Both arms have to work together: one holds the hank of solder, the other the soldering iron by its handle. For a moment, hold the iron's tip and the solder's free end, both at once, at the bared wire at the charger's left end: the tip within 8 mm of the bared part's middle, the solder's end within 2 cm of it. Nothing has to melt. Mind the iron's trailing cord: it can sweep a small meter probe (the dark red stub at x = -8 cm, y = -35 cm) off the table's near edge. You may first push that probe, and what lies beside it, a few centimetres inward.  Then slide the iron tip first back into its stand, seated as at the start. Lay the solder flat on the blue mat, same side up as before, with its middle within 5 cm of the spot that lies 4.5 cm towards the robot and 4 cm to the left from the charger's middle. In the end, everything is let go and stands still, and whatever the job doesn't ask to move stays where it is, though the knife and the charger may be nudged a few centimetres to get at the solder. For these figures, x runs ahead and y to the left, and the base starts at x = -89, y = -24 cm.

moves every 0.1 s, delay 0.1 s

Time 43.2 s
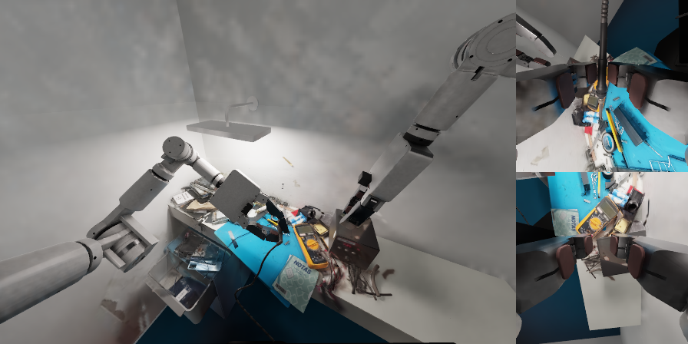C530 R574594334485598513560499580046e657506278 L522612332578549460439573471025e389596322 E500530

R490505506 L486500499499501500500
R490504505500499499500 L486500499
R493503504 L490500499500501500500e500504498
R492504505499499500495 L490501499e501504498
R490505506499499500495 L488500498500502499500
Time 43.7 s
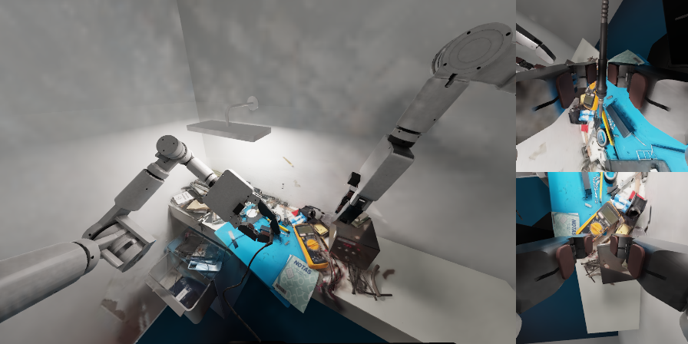C530 R570597337485598512559499581039e653506282 L515612332577549459438573471025e386597322 E500530

R489506506 L486501498
R489506505499499499500 L487501499499501500500
R490506505 L487502499
R491505505500499499500 L488501499500501500500
R490505505500498499500 L489502498
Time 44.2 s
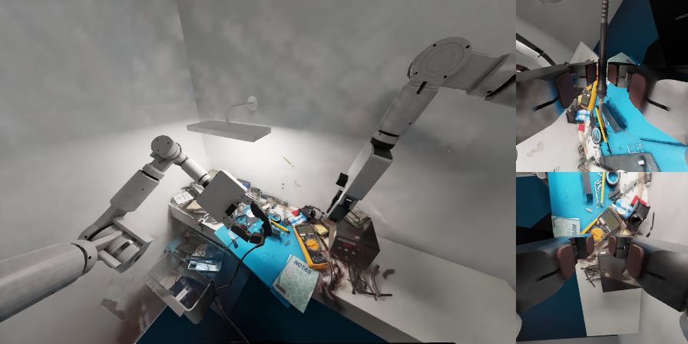C530 R564600340486598511558499582039e647506288 L508613331576549456437573472025e383598321 E500530

R489505506 L490502498500502500500
R489506506499499499500 L489502498e500502499
R489506506 L489502499
R489506506499499499500 L490501499499501500500
R491505505 L491502499
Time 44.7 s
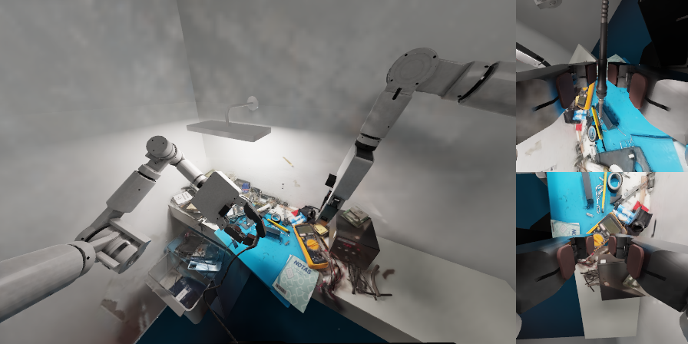C530 R559602343487599509556499583039e642506292 L502614330575549455437573473025e381599320 E500530

R491505505500499499495 L492502499
R490505506500499499495 L491503498
R489506506499499499500 L491503498500501500500
R489506506 L492502499
R489506505499499499500 L492502499
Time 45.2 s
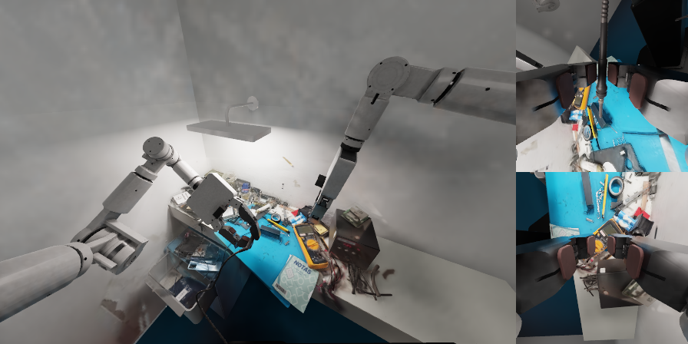C530 R554605347489599508555499584034e635507297 L498616329574549453436572474025e379600319 E500530

R491505504 L493502499500501500500
R490505505500498499500 L494502499
R489506506 L494501499
R489507506 L494502499
R490507506499499499500 L494502499500501500500
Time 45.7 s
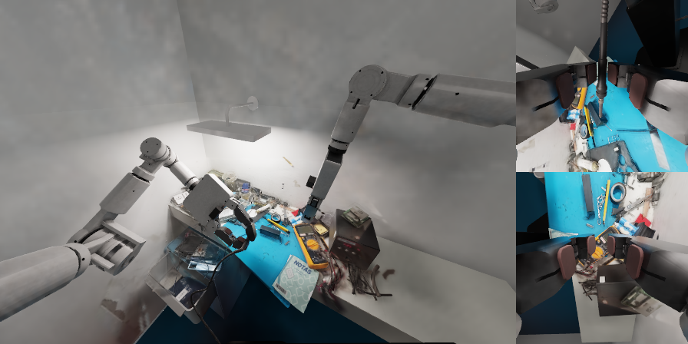C530 R548608350490599508553499585034e628508301 L494617329574549453436572474025e377600319 E500530

R489506505 L494502499
R490505504 L495501499
R491506505499499499496 L496501499
R491508505 L496502499500501500500
R490509505499499499500 L496502499
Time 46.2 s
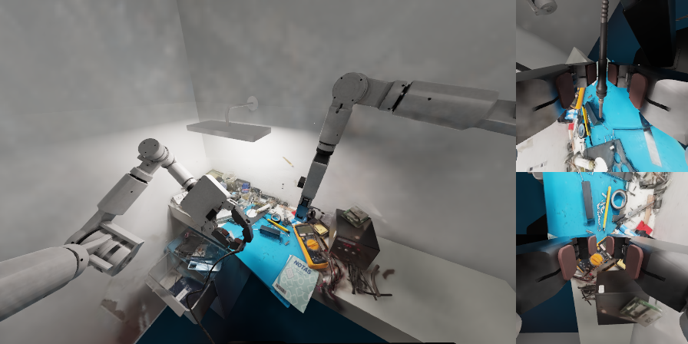C530 R542612353491599506552499586027e621510305 L491618328573549452435572475025e375600318 E500530

R491509505 L496501499
R490508505500499499500 L496501499
R493505503 L497501500
R494507502499500499500
R494510504499500498500 L499500499
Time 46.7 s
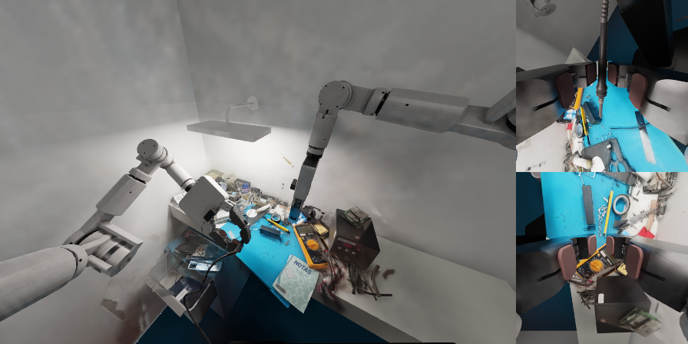C530 R538616355493600505551500586027e614512308 L489619328573549452435572475025e375601318 E500530

R493511504 L498500499499501500500
R493510503499499499500 L498501500
R495508502 L499501500
R496507502499500499500
R497507502
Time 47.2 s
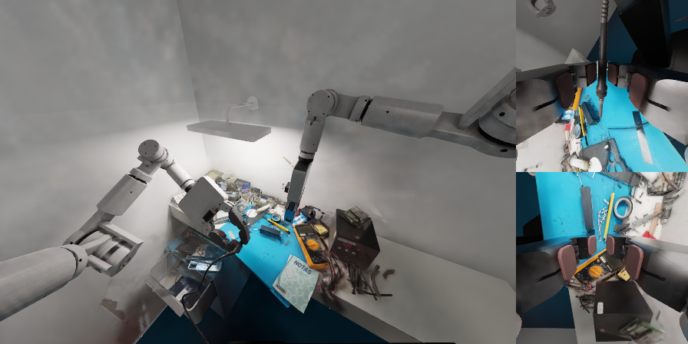C530 R535620357495600503550500587029e609515311 L488620328572548450435571474025e375601318 E500530

R496507501499500498500
R497507501
R497506501
R498505501
R498505501
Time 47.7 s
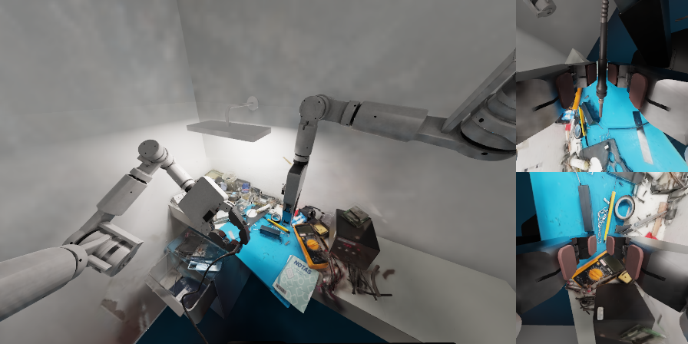C530 R533624358497600502550500587028e605517312 L488620327572548450435571474025e375601318 E500530

R498505501500500499500
R498504501
R498502501
R499502501
R499503500499500499500
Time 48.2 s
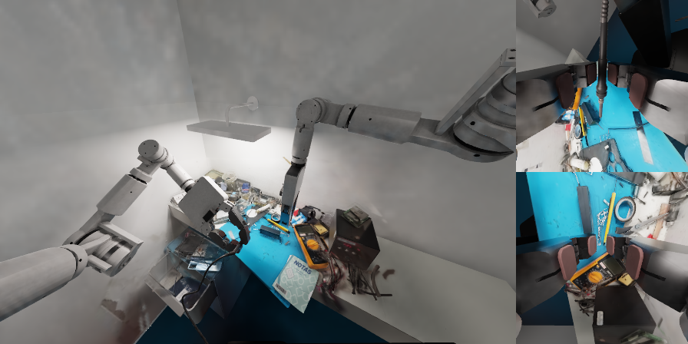C530 R533626358498600502550499587028e603518313 L488620327572548450435571475025e375601318 E500530

R499503500
R498503500
R499502501
R500502501
R500502500
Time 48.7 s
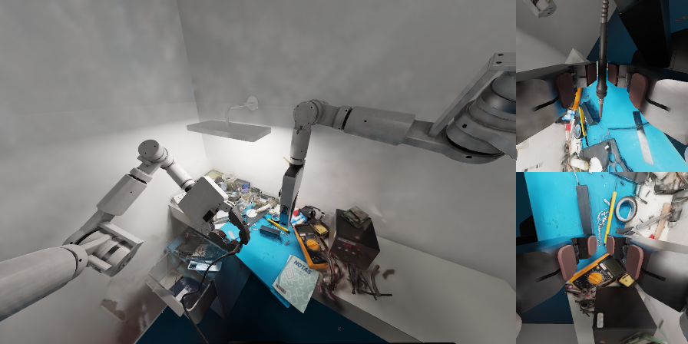C530 R532627359499600501550500587029e601519314 L488620327572548450435571475025e375601318 E500530

R499502500
R499502501
R499502501
R499502500500500499500
R499502500
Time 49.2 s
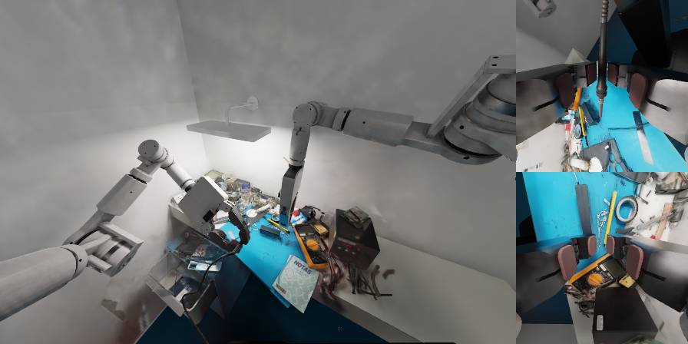C530 R531628359499600501550499587028e601520314 L488620327572548450435571475025e375601318 E500530

R499502501
R499502501
hold
hold
hold
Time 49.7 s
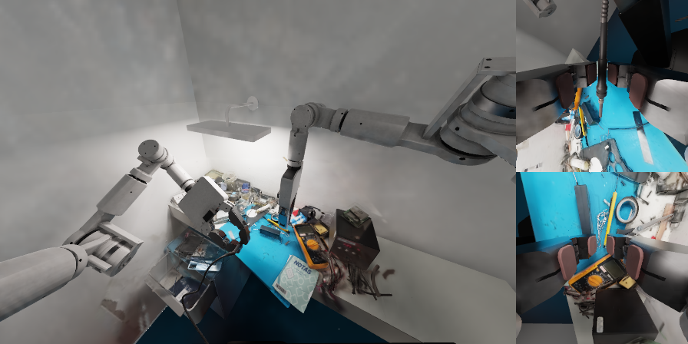C530 R531629359499600501550499587029e600520314 L488620327572548450435571475025e375601318 E500530

hold
hold
hold
hold
hold
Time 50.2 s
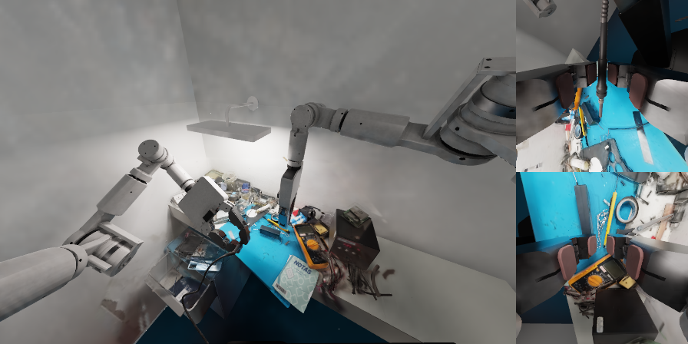C530 R531629359500600501550499587029e600520314 L488620327572548450435571475025e375601318 E500530

hold
hold
hold
hold
hold
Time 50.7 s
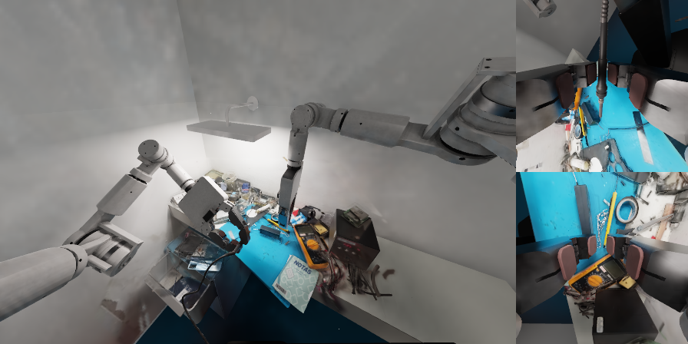C530 R531629359500600501550499587029e600520314 L488620327572548450435571475025e375601318 E500530

hold
hold
hold
hold
hold
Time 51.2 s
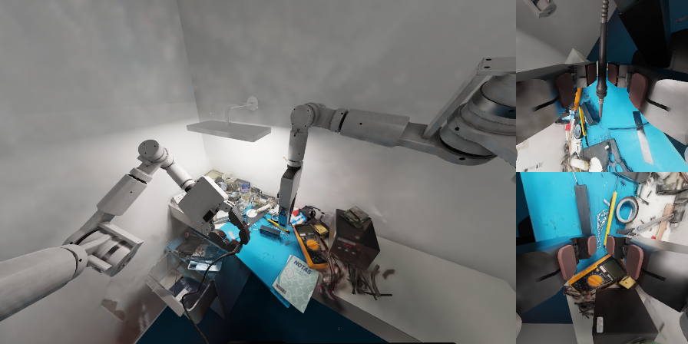C530 R531629359500600501550499587029e600520314 L488620327572548450435571475025e375601318 E500530

R502503495499498500500
R503507491499496500500
R503508490500495500500
R503509491500495500500
R503510492500496500500
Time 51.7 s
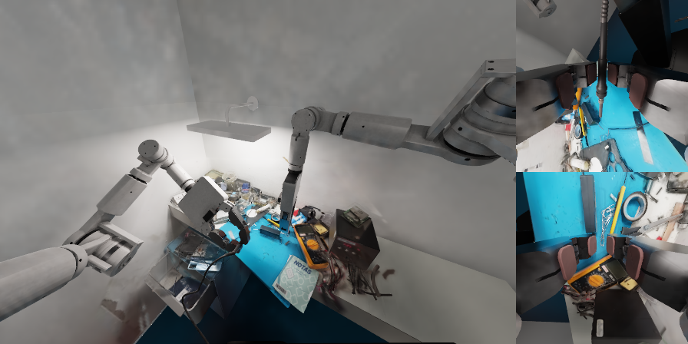C530 R532633355499600501544500590029e602521314 L488620327572548450435571475025e375601318 E500530

R503510493500497500500
R501510497500498500500
R499510500500498500500
R499508500
R496504502
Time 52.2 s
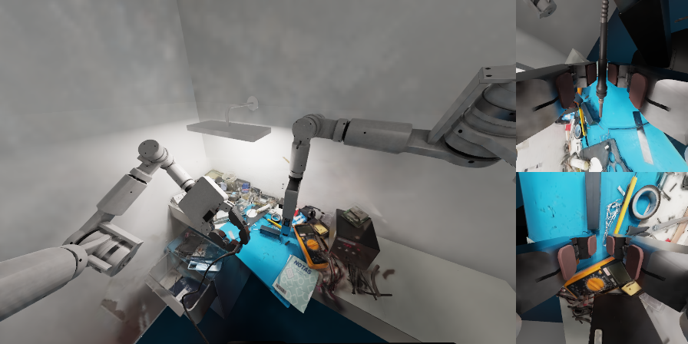C530 R533638354499600501540500592029e604522315 L488620327572548450435571475025e375601318 E500530

R494502503
R495501502
R495500502
R495500502
R495500502
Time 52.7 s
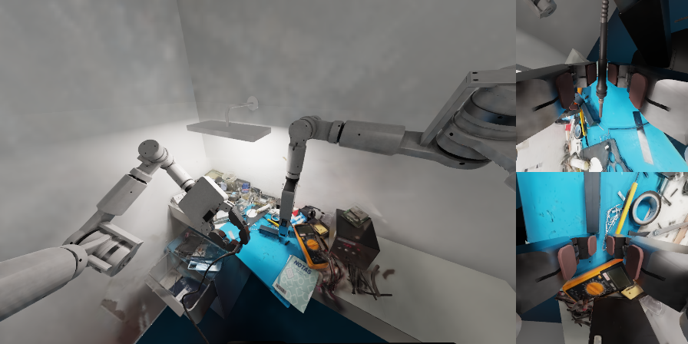C530 R530639355500600501540499592029e601523316 L488620327572548450435571475025e375601318 E500530

R495500502
R495500502
R496500501
R496500501
R497500501
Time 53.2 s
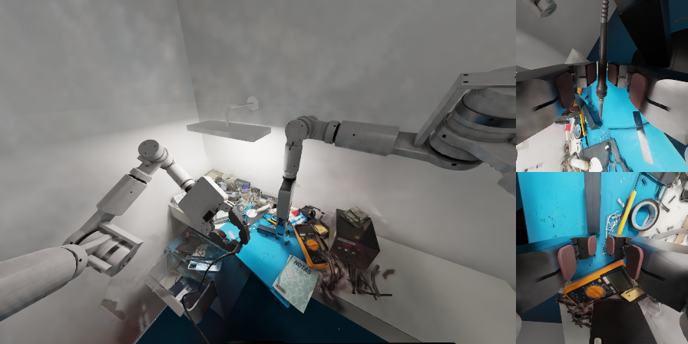C530 R527639356500600501540499592029e599524316 L488620327572548450435571475025e375601318 E500530

R498500500
R498500500500502500500
R499500499
R501500498
R502500499500501500500
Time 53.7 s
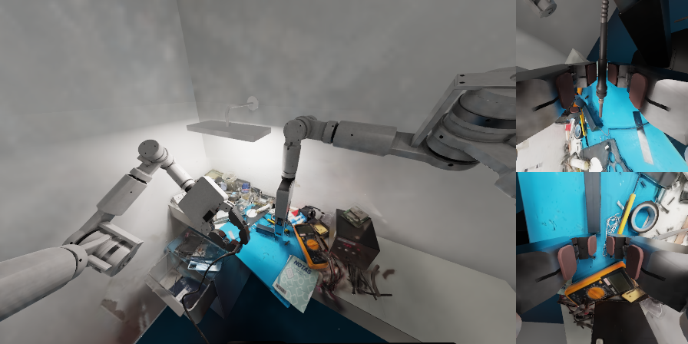C530 R527639356500600501541499591029e598524316 L488620327572548450435571475025e375601318 E500530

R502500499500502500500
R502500499
R502500499500501500500
R502500498
R502500498500502500500
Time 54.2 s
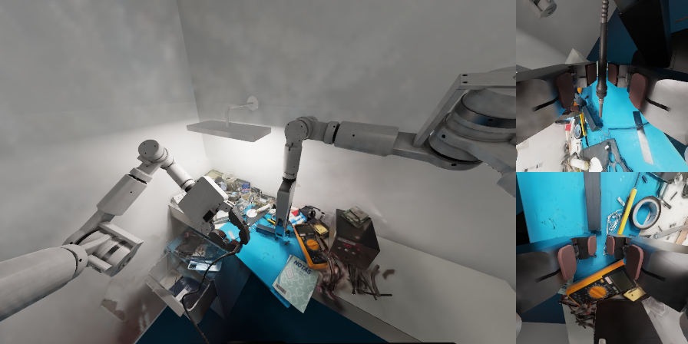C530 R528639355500600501543499590030e599524316 L488620327572548450435571475025e375601318 E500530

R502500499
R502499499
R502499499500501500500
hold
hold
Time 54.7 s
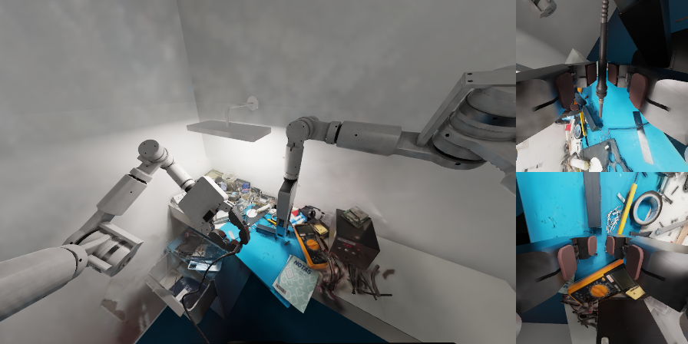C530 R529639355500600501545499589030e600523316 L488620327572548450435571475025e375601318 E500530

hold
hold
hold
hold
hold
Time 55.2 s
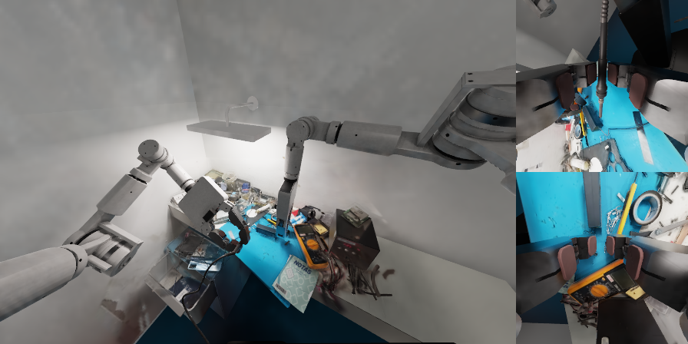C530 R529639355500600501546499589030e600523316 L488619327572548450435571475025e375601318 E500530

hold
R501504499
R501507499
R501504500
R501501501
